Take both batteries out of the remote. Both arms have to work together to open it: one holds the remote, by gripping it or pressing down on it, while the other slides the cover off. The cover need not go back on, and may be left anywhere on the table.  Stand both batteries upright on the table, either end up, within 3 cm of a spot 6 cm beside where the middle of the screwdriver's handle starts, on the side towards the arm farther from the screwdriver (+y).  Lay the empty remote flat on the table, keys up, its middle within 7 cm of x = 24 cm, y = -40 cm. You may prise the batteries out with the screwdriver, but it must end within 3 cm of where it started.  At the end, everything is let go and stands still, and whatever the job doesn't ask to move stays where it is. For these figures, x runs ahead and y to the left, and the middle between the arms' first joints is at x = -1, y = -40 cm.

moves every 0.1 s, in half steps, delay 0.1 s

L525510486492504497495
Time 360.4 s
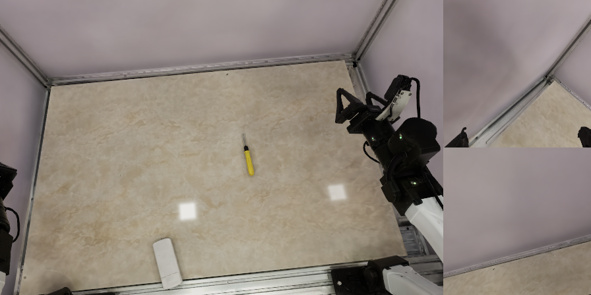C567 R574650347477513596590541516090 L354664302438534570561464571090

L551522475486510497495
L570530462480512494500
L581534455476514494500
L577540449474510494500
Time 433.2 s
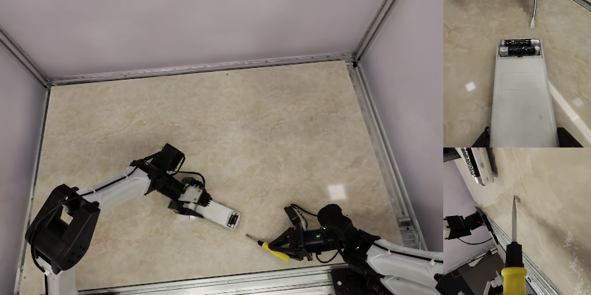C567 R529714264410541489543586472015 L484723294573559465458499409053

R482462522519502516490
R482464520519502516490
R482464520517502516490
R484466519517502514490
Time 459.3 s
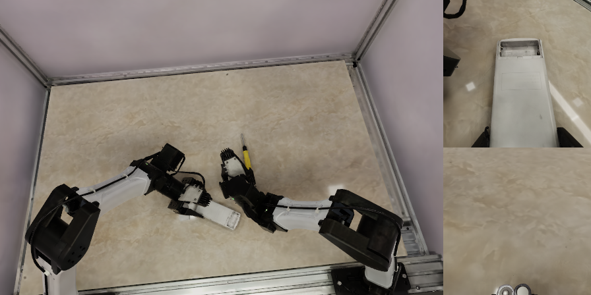C567 R498717326461546580590499544019 L484723294573559465458499409053

R517504510508508503500
R519506508508508503500
R519506508506508501500
R515506507506506501500
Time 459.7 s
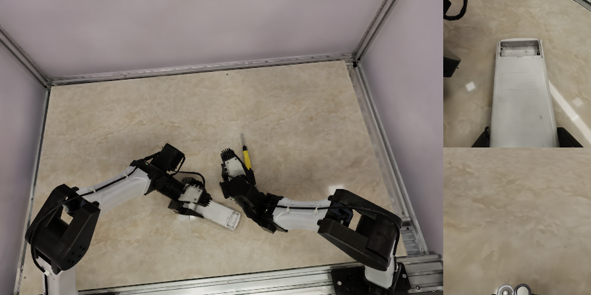C567 R499717326461545580590499544019 L484723294573559465458499409053

R509500509506504503500
R503496506504502502500
R500494504
R496494502
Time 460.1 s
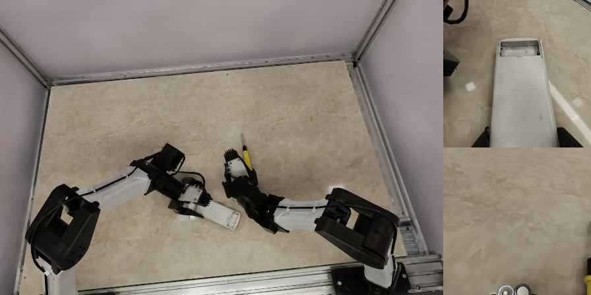C567 R501718327463543582591498541019 L484723294573559465458499409053

R496498500
hold
R496498500
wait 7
R498502498
R500506496498498498500
R500510496
R503514494496498496500
R505518492495498493500
R505524492495498493500
R505520492495498493500
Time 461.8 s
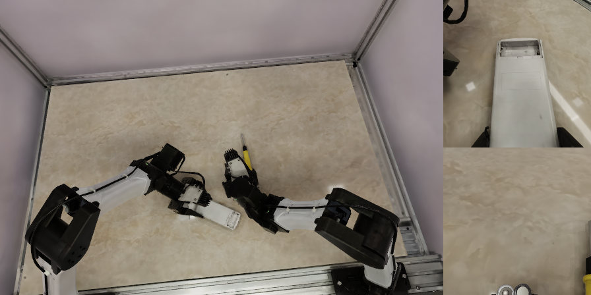C567 R501719327464544582591497541019 L484723294573559465458499409053

R503516494
R503516494
R503516494
R503516494
R503516494
R503514494
R503514494
R503514494
R503514494
R502514496
R504514496
R504514496
R504512496
R504512496
R504512496
R504512496
R504512496
R504512496
R504512496
R504512496
R502510496
R502508498
R502508498
R504508498
R502508498
R502508498
R502508498
R502508498
R502508498
R502508498
R502508498
R502504498500500500500
R500500500
R500498502502500502514
R500496502502500502505
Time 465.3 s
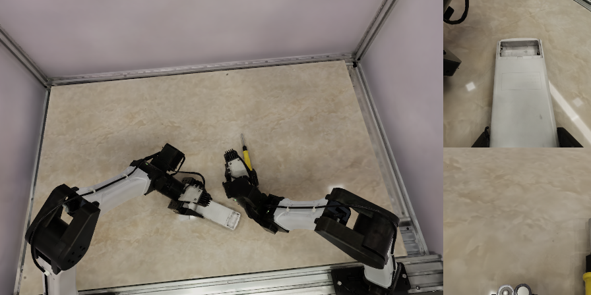C567 R502720327464545582591497542020 L484723294573559465458499409053

R500494502502502502522
R491460509509502513516
R493460509509504513514
R491462509509502513500
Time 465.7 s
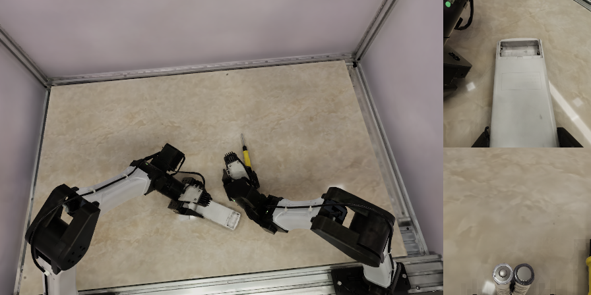C567 R503724326466549580591494542043 L484723294573559465458499409053

R491462509509502513500
R491462509509502513500
R491462509509502513500
R489464507507500513500
R491464507507502511500
R491466507507502511500
R491466507507502511500
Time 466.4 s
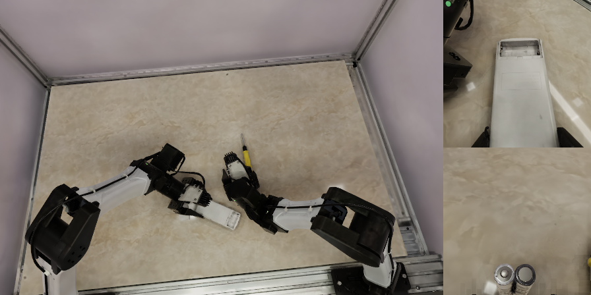C567 R503724326465549580590494543044 L484723294573559465458499409053

R493470507507502509500
R497478506505502507500
R500490504
R504500502
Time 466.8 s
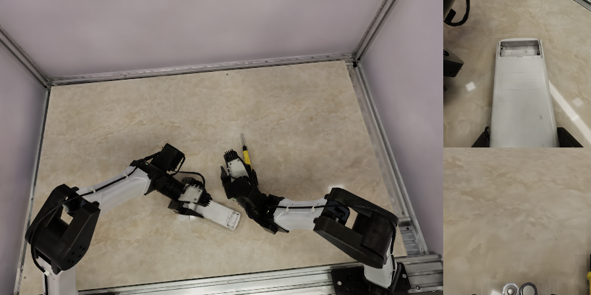C567 R501720327463545581591498542044 L484723294573559465458499409053

R506506501
R504506500
R504506500
R502504500
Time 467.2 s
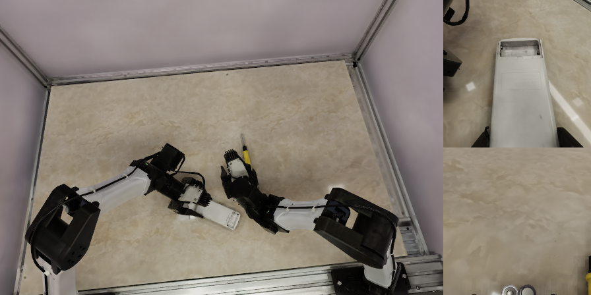C567 R501719327463544582591498542044 L484723294573559465458499409053

R502504500
R502506500
R502504500
R502504498
R500504498
R505498486 L500470500
R510490477 L498440500
R517484469 L500416500
R516458455 L496404498490492495490
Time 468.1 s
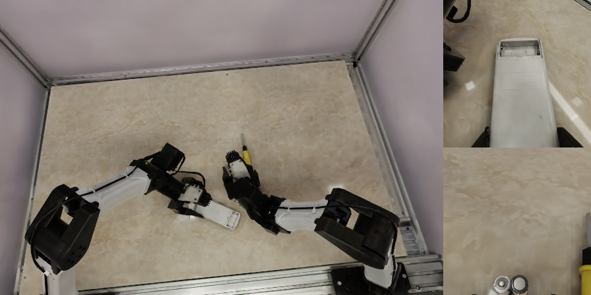C567 R503720326465545582591496541044 L484722294572560465458497409053

R515442443 L500394496481484484490
R515448449 L506398499482482476490
R515448447502496500540 L506402497477478470490
R519454444502494496540 L507406495473474463490
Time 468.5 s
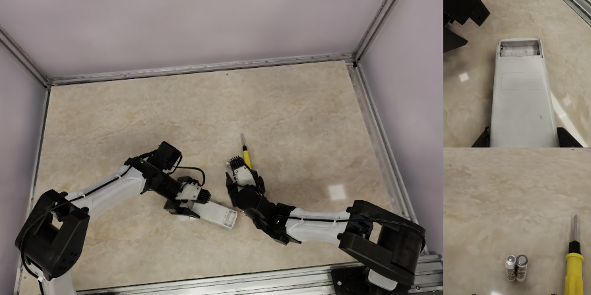C567 R505711319462542582590498543051 L481718293570563467466489407053

R519470448501494492526 L512410497476478460490
R507472448511482491500 L514400499474476455490
R496480453519472492500 L518390504475474449490
R495492449525462488500 L514386501471470447490
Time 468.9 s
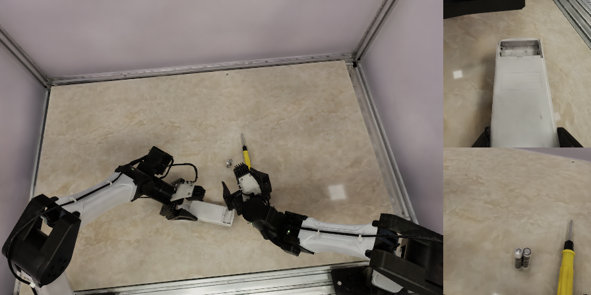C567 R507704312459540582588496547083 L479717291577556470480477405053

R481482446529456491500 L512382499471470447490
R465460445532450497500 L514378505471470445490
R459446444534448501500 L514376505473472445490
R459446442534446501500 L510376505473472445490
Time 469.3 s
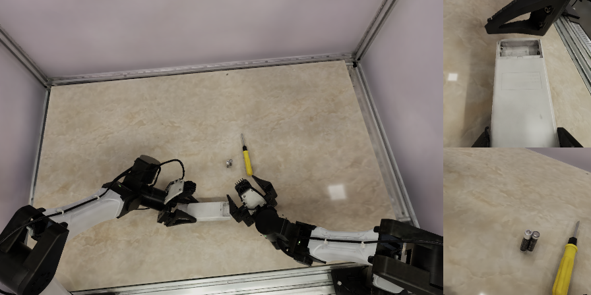C567 R509705305448536578578483560083 L477713289588544480499461408053

R462450438534446501500 L508374503475474445490
R462456438532446501500 L508372505481476446490
R462464436530448499500 L507370509489482449490
R462472438524450498500 L509368515498486452490
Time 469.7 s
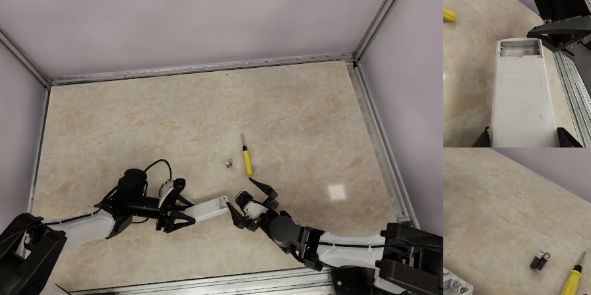C567 R507700300436525572567472569083 L476711287595531492513440421053

R463480444516458499500 L510374517512492459490
R463486444512458499500 L510378517520494462490
R465492446510460497500 L509386515521496466490
R476488456512468499500 L502406502515496471490
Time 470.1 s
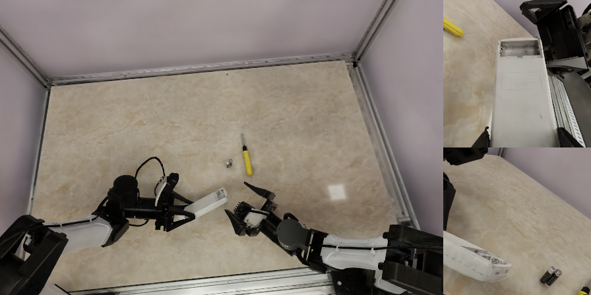C567 R505697295426521564555465575083 L477704289598521499514433427053

R479482462514472501500 L498420496508496475490
R481478464514472503500 L499424494508496477490
R481478466512474503500 L501422494512498477490
R483480472546472478500 L503424494470496477490
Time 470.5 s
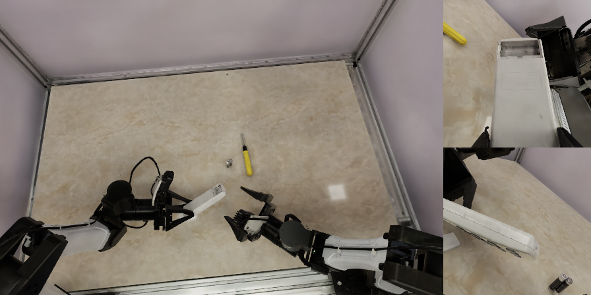C567 R504697292421521557547460579083 L476702289598517505516428433053

R486482479582470455500 L505428494428494475490
R488486483615468434500 L505432494390492476490
R489490485630466424500 L505436492372490476490
R489490485600472443500 L505440490360490475490
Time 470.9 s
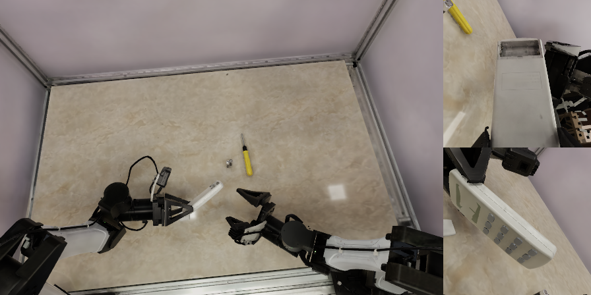C567 R503696291419519555527428564083 L476700290599515508517407467053

R489492485566478464500 L505440490356490474490
R489492485534484483500 L505440490398496476490
R489492487519488494500 L503442490444502481490
R489492487510490499500 L505442488482506482490
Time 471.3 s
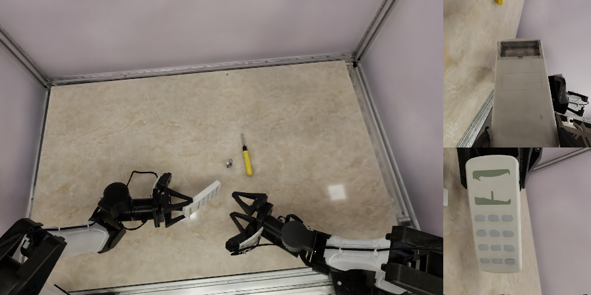C567 R503696291419519555504408539083 L476700290598515510511407534053

R489492487506490503500 L505442488501508484490
R491494489502492502500 L505442488511510485490
R493498491500494502500 L505444488517510486490
R497502494 L503446488519510488490
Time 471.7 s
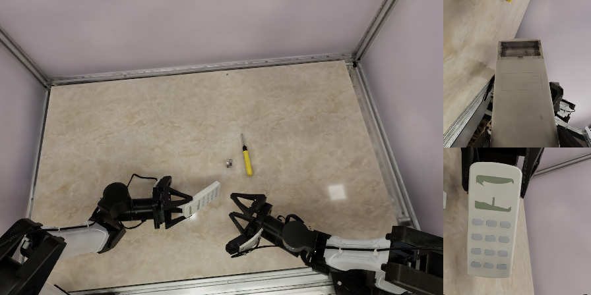C567 R502694290417517553503406535083 L476699290599514510508411545053

R496502496 L503456488517510490490
R498504498 L503474490513508493490
R500504500 L503492494506506497490
R500504502
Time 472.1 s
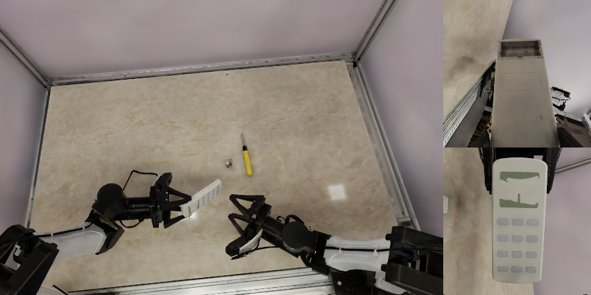C567 R502694289416517551503406535083 L476692289599508507505407538053

R502504502 L500506502
R502504502 L500510504
R502504502 L502510504
R500504502 L502510504
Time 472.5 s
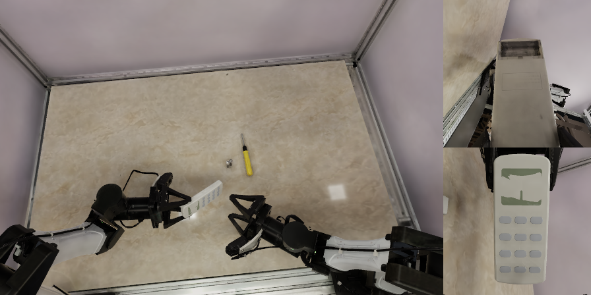C567 R502694289416517551503406535083 L476691288600507506505407537053

R502504502 L502508504
R500504502 L500508504
R500504502 L500504504
R500504502 L502502504
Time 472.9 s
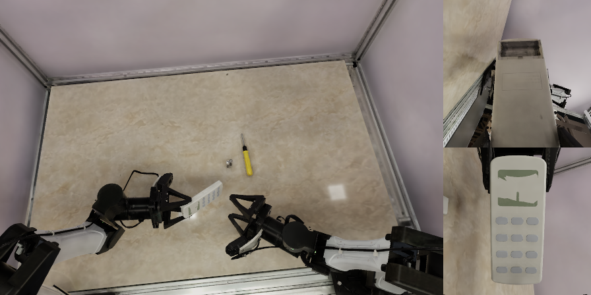C567 R502694289416517551503407536083 L476692288600508505505407537053

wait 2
L500500504
L500500504
hold
R473500508
R451500513
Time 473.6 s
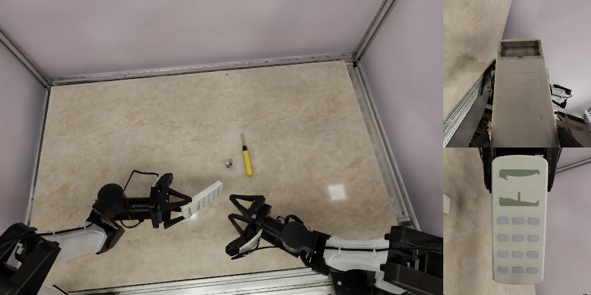C567 R501695289416517551503407536084 L476693288600508505505407537053

R444496515
R444488517
R454490516
R458494516
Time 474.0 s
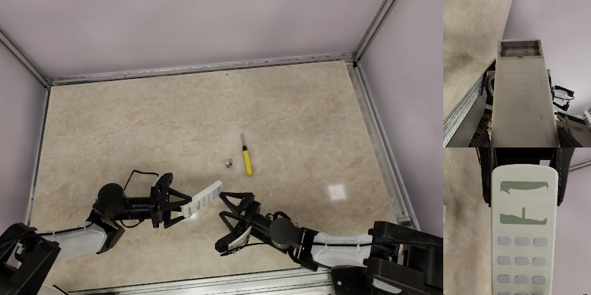C567 R494696291416518551502407536084 L476693288600508506505407537053

R469498513
R475496514
R479494514
R476492516
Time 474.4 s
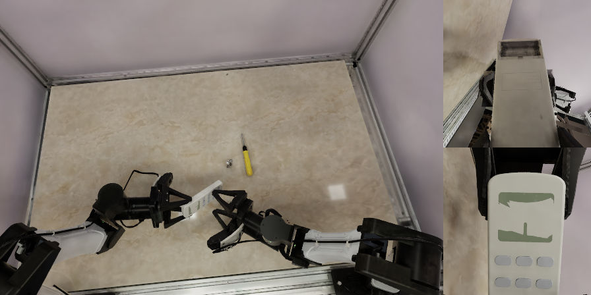C567 R490696293416518551502407536084 L476693289599508506505407537053

R476494516
R478494516
R478494516
R483494514
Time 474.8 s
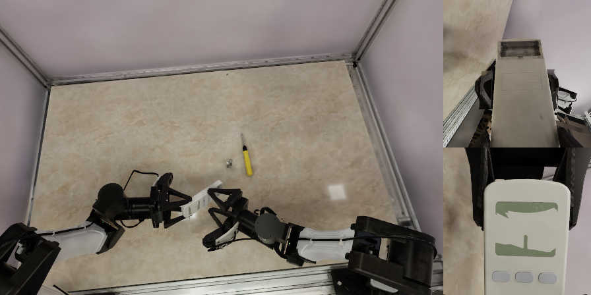C567 R487697294416518551502407536084 L476693289599508506505407537053

R489494511
R493492509
R495492510
R495490510
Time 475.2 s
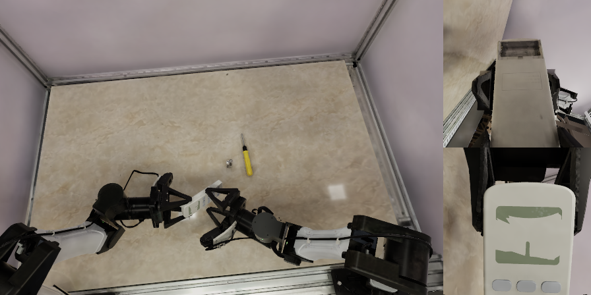C567 R486697294416518551502407536084 L476693289599508506505407537053

R495492510
R495492510
R495494506
hold
hold
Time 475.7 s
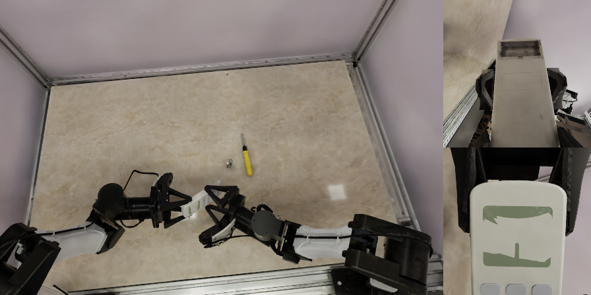C567 R486696296416517552503407536084 L476693289599508506505407537053

hold
hold
R500500500500500500460
R500500500500500500460
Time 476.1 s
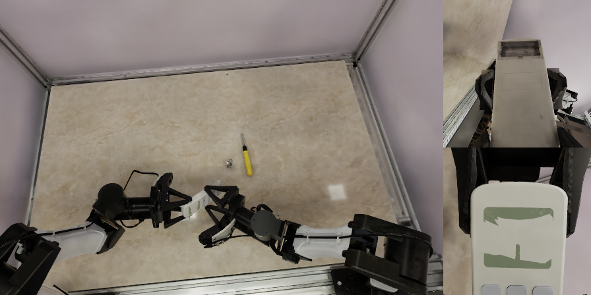C567 R485696295416518551503407536077 L476693289599508506505407537053

R500500500500500500469
R500500500500500500487
R500500500500500500487
R500500500500500500487
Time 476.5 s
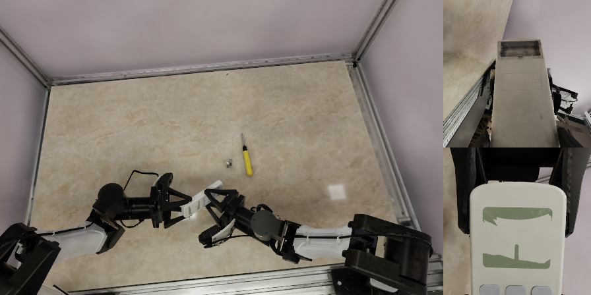C567 R485696295416517551503407536054 L476693289599508506505407537053

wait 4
L500500500500500500533
L500498500500500500533
L500500500500500500527
R500494500
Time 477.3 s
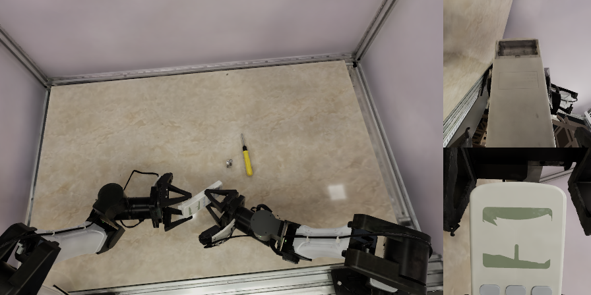C567 R486697295416519551502407537053 L476693289599508506505407537084

R500492500
R500492500
R500492500 L470496499
R500492500 L440494496
R500492500 L424494495
R504500502489502493490 L413492482508504501500
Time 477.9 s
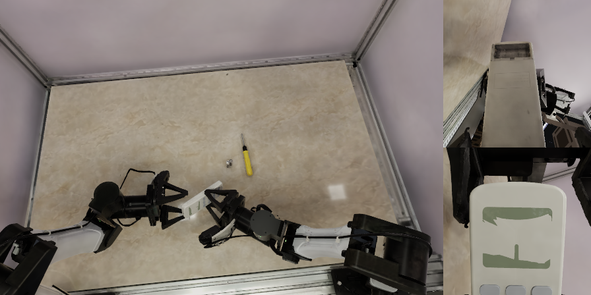C567 R486697295416519551501407537053 L472691291599507509504407536085

R508508503475504484490 L418494470516510503500
R512516503462506474490 L421492466524512506500
R514514505454506472490 L423490467531512507500
R518520504451506469490 L429490465533514507500
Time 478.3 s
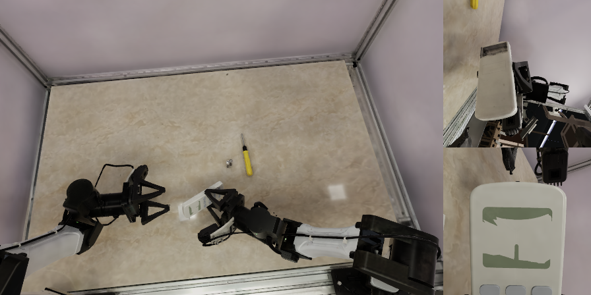C567 R486699296419529550496411545053 L460686292599506511503403524085

R522536500447506463490 L431496463534514505500
R529550495446506459490 L433498464532516505500
R531550491444506457490 L433492468534516503500
R533546489446506459490 L454494472522514502500
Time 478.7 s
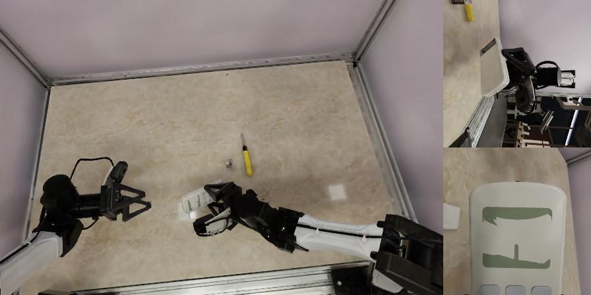C567 R486701298425549544487424563053 L448683291599508512507400502085

R535542489446506459490 L475502468510514499500
R536544485444506459490 L491514463496512498500
R538552483442504456490 L497512466490510495500
R540564480440504452490 L496504476491508493500
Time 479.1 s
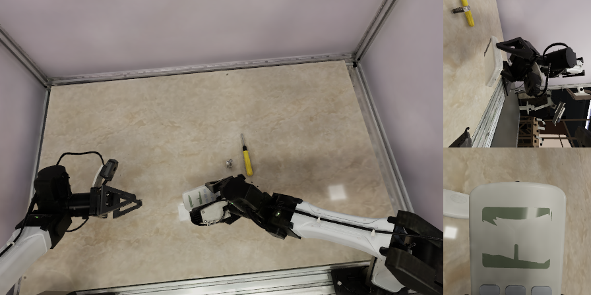C567 R487701300434567534480441578053 L444682290599510509511401491085

R546572476440504450490 L498498482493508493500
R549568474440504450490 L498496484493506493500
R549560470440504452490 L497496488493506493500
R549554470440504452490 L497498492494504495500
